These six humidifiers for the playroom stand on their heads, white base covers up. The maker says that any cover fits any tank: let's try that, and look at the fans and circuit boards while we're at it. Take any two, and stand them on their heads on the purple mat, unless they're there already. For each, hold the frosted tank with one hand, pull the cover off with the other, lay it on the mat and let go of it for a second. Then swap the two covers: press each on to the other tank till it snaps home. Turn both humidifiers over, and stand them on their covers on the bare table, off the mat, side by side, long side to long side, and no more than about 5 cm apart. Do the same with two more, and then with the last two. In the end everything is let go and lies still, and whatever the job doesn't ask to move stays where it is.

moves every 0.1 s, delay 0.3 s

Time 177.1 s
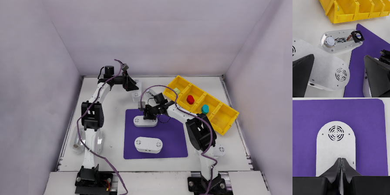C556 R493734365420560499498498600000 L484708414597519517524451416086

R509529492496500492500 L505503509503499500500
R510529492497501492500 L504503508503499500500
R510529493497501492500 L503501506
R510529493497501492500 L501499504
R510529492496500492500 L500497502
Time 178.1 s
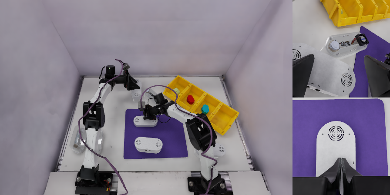C556 R493734365420560499498498600000 L485709417596518519525454415086

R505511496498500496500
R503502498499500498500
R501493500500500500500
R504493499500500499540
R507492498499500498540
R510491497499500497540
R512490496498500496540
R511490496498500496540
R512489495498500495536
R513488496499501495514
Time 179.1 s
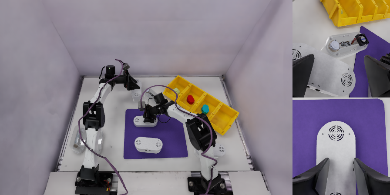C556 R493734365420560499497498600048 L485709417596518519525454415086

R512487498500501496507
R511483502502501497500
R512480503503501497500
R511479505504501498500
R509477506505501499500
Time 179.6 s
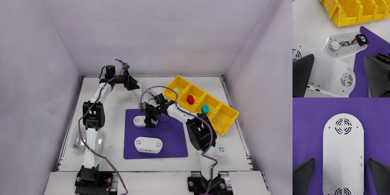C556 R496736362423564495497505600090 L485709417596518519525454415086

R507476508505501500500
R506476509506501500500
R506477509506501500500
R506477510506501501500
R505478509505501501500
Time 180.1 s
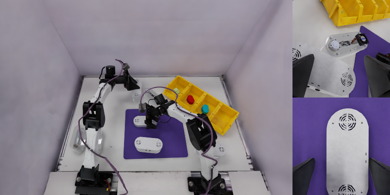C556 R497737360425566493497507600090 L485710417596518519525453415086

R503483508504500501500
R501493503
R500503499
R500508497
R500507497
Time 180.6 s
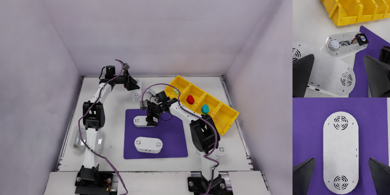C556 R498729364424565498498500600090 L485710417596518519525453415086

R499506498
R499506498
R499506498
R499506498
R500506498
R499506498
R500506498
R500506498
R500505499
R500505499
R500503499
hold
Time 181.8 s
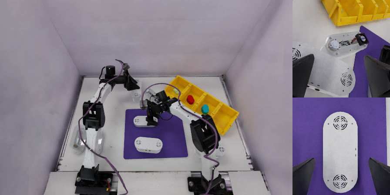C556 R499729363424565498497501600090 L485710417596518519525453415086

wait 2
R499507499
R498513499
R496519499
R495521500
R493518501
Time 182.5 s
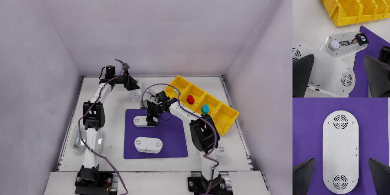C556 R499731363425566497497501600090 L485710417596518519525453415086

R493514501
R493510501
R494509501
R495509500
R495510500
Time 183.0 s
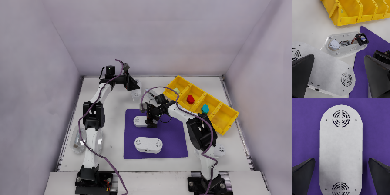C556 R498738363425566497497502600090 L485710417596518519525453415086

R496509499
R496508499
R497505499499502500492
R497503500499502500492
R498502500499502500494
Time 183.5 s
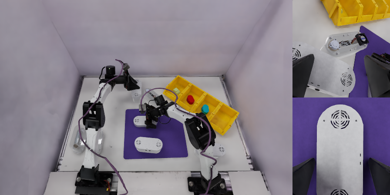C556 R497741363425566497497501600090 L485710417596518519525453415086

R498502499
R498502499
R498502498
R498502499500500500460
R499501499500500500460
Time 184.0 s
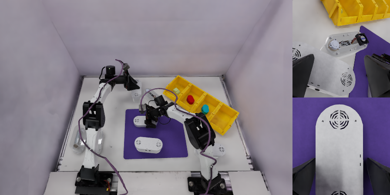C556 R496741363424565498498501600083 L485710417596518519525453415086

R500501500500500500460
R500501500500500500460
R500501500500500500460
R500501500500500500460
hold
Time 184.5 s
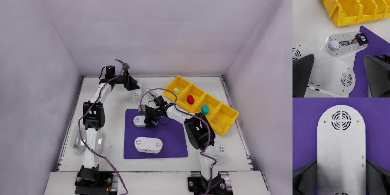C556 R496742363424565498498501600070 L485710417596518519525453415086

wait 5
R500486500
R500471500
R503448501500508500490
R506426503500515500490
R505428504502514501490
R515419511504517502490
R527422515504520502490
R536436522502522501490
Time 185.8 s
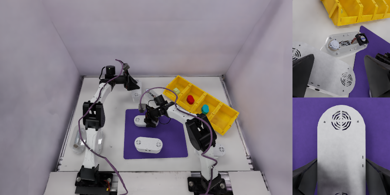C556 R498734362426568502507505600070 L485710417596518519525453415086

R540443531503522501490
R540450538504522502490
R528459530504516502490
R518461533504514502490
R510460539505514502490
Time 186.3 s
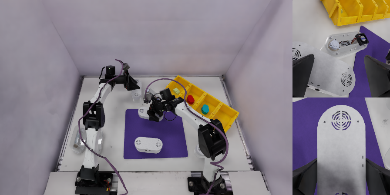C556 R507719369429568519529504596070 L485710417596518519525453415086

R507458550506516502490
R509470542504514501490
R510482541501515500490
R509485541500516500490
R506480550501518500490
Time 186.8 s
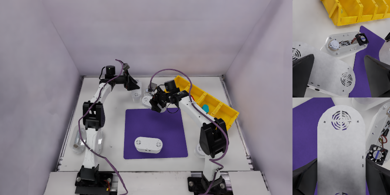C556 R510711381432566531543501590070 L485710417596518519525453415086

R507479541503515501490
R509486538502515501490
R511493533502515500490
R508493536503515501490
R508493534503513500490
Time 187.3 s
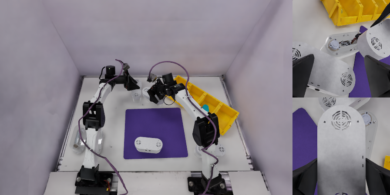C556 R509711395438568541557502582070 L485710417596518519525453415086

R508489529504511501490
R508486523505509501490
R508486516505507501490
R507486514506506502490
R506489514506505502490
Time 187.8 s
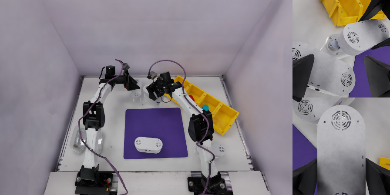C556 R509717403446570547567503574070 L485710417596518519525453415086

R506492513506505502490
R506493512505505501490
R505493512505505501490
R505488512506504501490
R504488511506503502490
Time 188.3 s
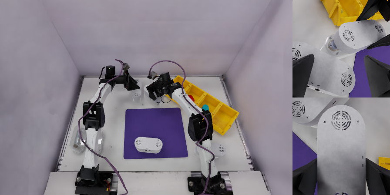C556 R510719404448570549571503571070 L485710417596518519525453415086

R504488509505502501490
R504486509505502501490
R503484509505502501490
R503484509505502502490
R503484508505501502490
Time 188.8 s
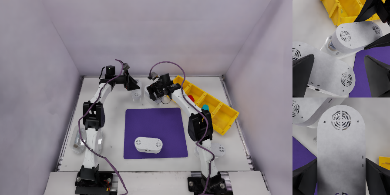C556 R510720405449570550572503569070 L485710417596518519525453415086

R502485507505501502490
R503487505504501501490
R503488504
R502490501
R501490500
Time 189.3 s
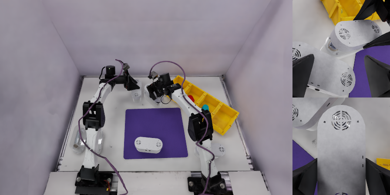C556 R510719407449568553573501569070 L485710417596518519525453415086

R500491499
R500491499
R500491499
R500494499
R500498499
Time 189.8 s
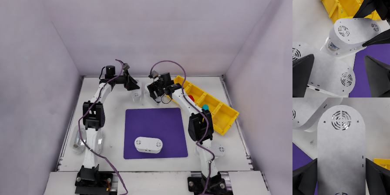C556 R511719407449568554573501568070 L485710417596518519525453415086

hold
R500504499
R500504499
R500504499
R500504500
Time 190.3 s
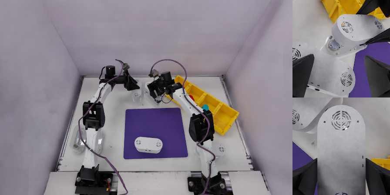C556 R511716407449566555573500568070 L485710417596518519525453415086

R500504499
R500504499
R500504500
R499505499
R498507499
R496508498499499500490
R495509498
R494510498
R492510498499498501490
R492511498
R493511498
R493512498
R493512498
R493510498
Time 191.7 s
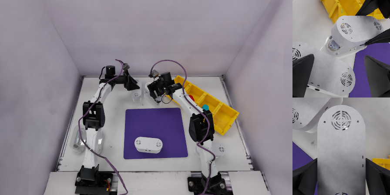C556 R511717407449566555573500568070 L485710417596518519525453415086

R493509498
R493509498
R493507498
R492506498
R492507498
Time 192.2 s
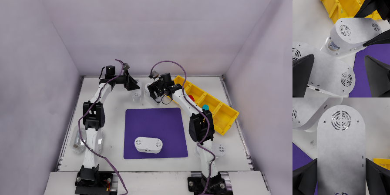C556 R511719407449567554573500568070 L485710417596518519525453415086

R494507498
R496507498
R496507498
R497506498
R497505499
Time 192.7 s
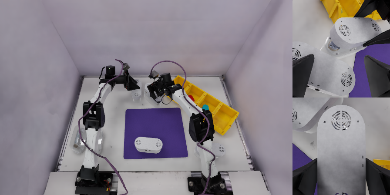C556 R511718407448566555573500569070 L485710417596518519525453415086

R498505500
R499505500
R500504500
R501502501
hold
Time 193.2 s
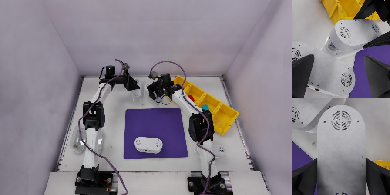C556 R510719407447566554572501569070 L485710417596518519525453415086

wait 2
R499501501501501500490
R497503501
R498504501
R499506500
R500508499
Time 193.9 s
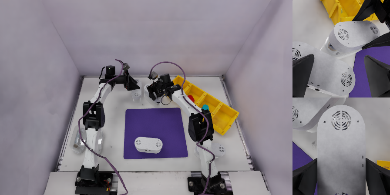C556 R510720407448566553572501569070 L485710417596518519525453415086

R502510499
R502508499
R502507500
R501505500
R501505500
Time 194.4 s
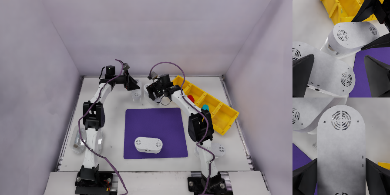C556 R509721407447565554572501569070 L485710417596518519525453415086

R502505500
R502504500
R502504500
R501504499
R501503499
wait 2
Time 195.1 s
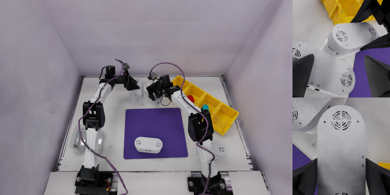C556 R509722407447566554572501569070 L485710417596518519525453415086

R500498501
R500498501
R500498501
R500498501
R500498501
R500498500
R500498500
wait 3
R500498501
R500498500
hold
hold
R500500500501500501490
R500501500
R500503500
R500504499
R500505499
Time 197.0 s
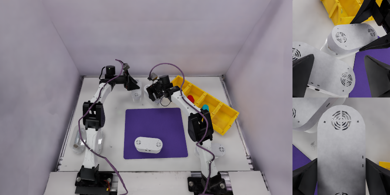C556 R509723407448566554573501569070 L485710417596518519525453415086

R500506499
R500507499
R500508499
R500509498
R500510499
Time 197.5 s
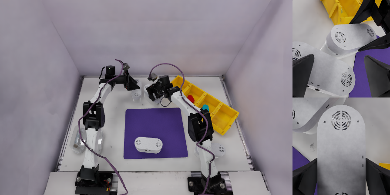C556 R509723407448565555573500569070 L485710417596518519525453415086

R500512498
R500513498
R500514498
R500500500500500500490
hold
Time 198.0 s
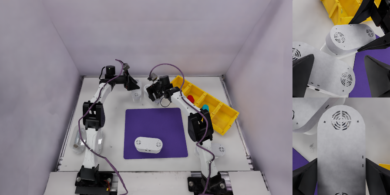C556 R509723408448565556573500569070 L485710417596518519525453415086

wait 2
R500498500
R500496500
R500496499
R501496498
R501496497501500501490
R502496496
R502497496
R502498496
R502499496
R502500496
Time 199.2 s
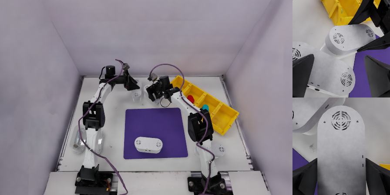C556 R509724408447564556573500568070 L485710417596518519525453415086

R502500496
R502501496
R502502496
R502502496
R502502496
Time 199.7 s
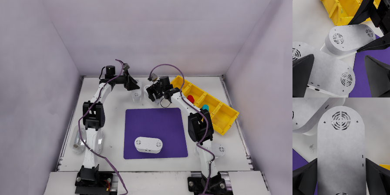C556 R509724408447564556573500568070 L485710417596518519525453415086

R502503496
R502503496
R502502496
R502502496
R502502496
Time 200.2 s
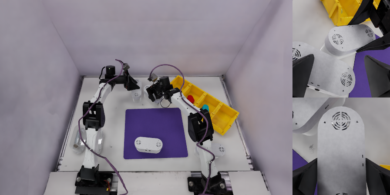C556 R509724408447563556573500568070 L485710417596518519525453415086

R502502496
R502502496
R501503496
R501503496
R501503496
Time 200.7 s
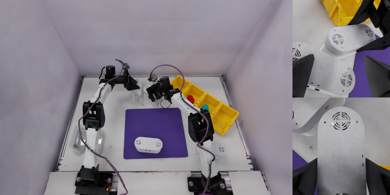C556 R509724408447562557573500568070 L485710417596518519525453415086

R502503497
R501503497
R501503497
R501503496
R501503497
R501503497
R501502497
R501502498
R501502499
R501502499
hold
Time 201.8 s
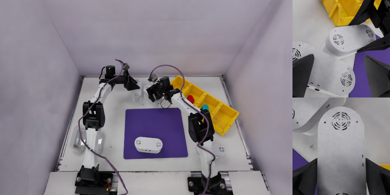C556 R509724407447563557573500568070 L485710417596518519525453415086

hold
R501497500
R501492500
R500489500
R500486501
R500484504
R500484504
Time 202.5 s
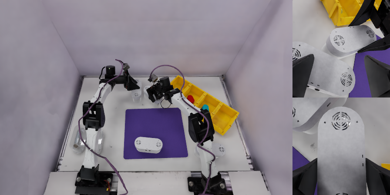C556 R509725406447564556573501569070 L485710417596518519525453415086

R499485504
R499486504
R500486503504500502490
R502486503506500503490
R503486501508500504490
R503486499509500506490
R502486500508500505490
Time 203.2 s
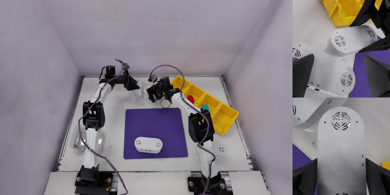C556 R509725406447565555573502569070 L485710417596518519525453415086

R501488502505500504490
R501491504504500503490
R501493505503500503490
R501494505503500503490
R501495505503500503490
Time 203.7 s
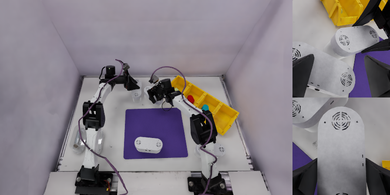C556 R509723404445560558572500569070 L485710417596518519525453415086

R501496505503500503490
R501497505503500503490
R501498505503500503490
R501499505503500503490
R501499505503500503490
R500500504503500503490
R500500504503500503490
R500500504503500503490
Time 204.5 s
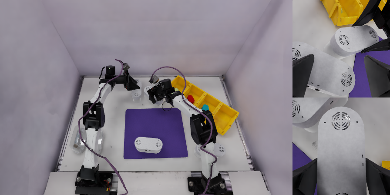C556 R510723404445560558572500569070 L485710417596518519525453415086

R500501504502500502490
R500500505502500502490
R500500504
R500500504
R500501503
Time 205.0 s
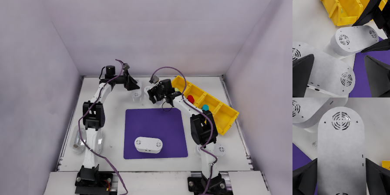C556 R510723404445559559572499569070 L485710417596518519525453415086

R499496505
R497492507504501502490
R498492507504501501490
R498492507504500501490
R498494506503500501490
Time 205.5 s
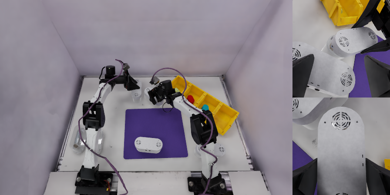C556 R510725403444560557572501569070 L485710417596518519525453415086

R499495505
R499496505
R499497504
R500497503
R500498502
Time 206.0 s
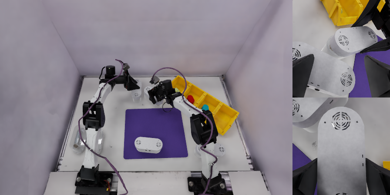C556 R510724404444558559572501569070 L485710417596518519525453415086

R500498502
hold
hold
hold
R500502500
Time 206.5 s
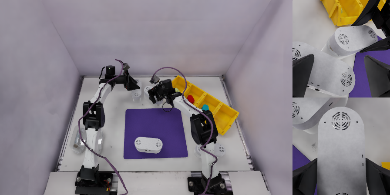C556 R510723405443557559572500569070 L485710417596518519525453415086

hold
hold
hold
hold
hold
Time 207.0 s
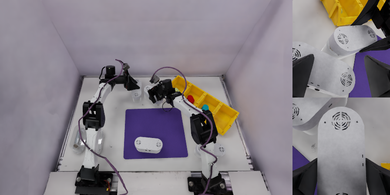C556 R510724406443557559572500569070 L485710417596518519525453415086

hold
R500500500500499499490
R500501501
R500501501499498498490
R501505499
R501507498498499498490
R501509496
R501509496
R501508496
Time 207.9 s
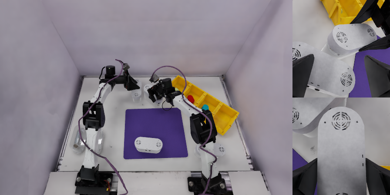C556 R509722407443557560572499569070 L485710417596518519525453415086

R501508496
R501508496
R501508496
R501508496
R501508496
R500507496
R501507496
R501507497
R501507497
R501507497
R501506497
R501506497
R501506497
R501506497
R501503497
R501499497499500500490
R501496497
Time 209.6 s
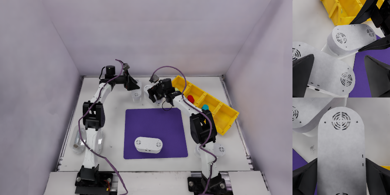C556 R509723407443557559572499570070 L485710417596518519525453415086

R501494497500500500490
R501494498
R501494497
R501494497
R501494497
R501494497
R501494497
R501494497
R501494498
R501494498
R500494498
R500494499
R500494499
R499493501
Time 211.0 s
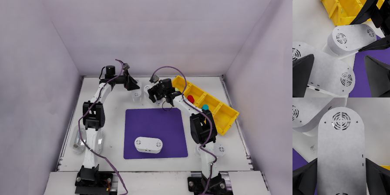C556 R509723407443557559572499570070 L485710417596518519525453415086

R498489505504500501490
R497487507505500502490
R497487508505500502490
R497487508505500502490
R497487508505500502490
